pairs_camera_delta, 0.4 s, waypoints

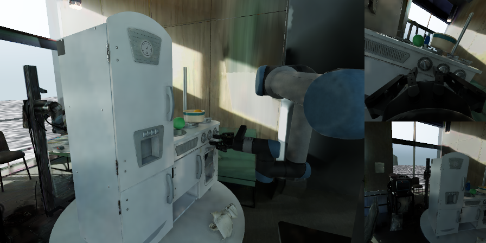R 166 95 940, -84 -9 53, 50 -51 70, 45. Camera 207, -1 -98 -17

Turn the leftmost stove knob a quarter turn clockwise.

position x=-30 y=-5 z=+20 rotation rx=+1.4 ry=+0.2 rz=-1.0 grip=+1
